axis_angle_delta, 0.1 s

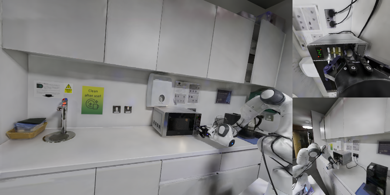R 646 -153 88, 100 -9 -3, -2 2 -100, 30. Camera -119 958 480, 86 -50 -9, -49 -87 10

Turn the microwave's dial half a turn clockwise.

position: 0.1 0.1 0.0; rotation: 0.36 -0.31 0.88 2.3; gripper: 2.1
